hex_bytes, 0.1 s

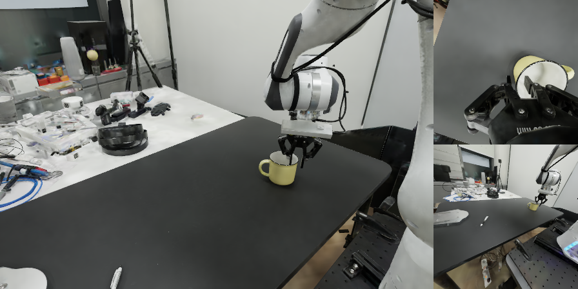R 262 488 794, 0 100 0, -97 0 24, 34. Camera 559, 0 47 88, 100 0 0

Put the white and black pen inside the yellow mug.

8008067FD8008008009C9
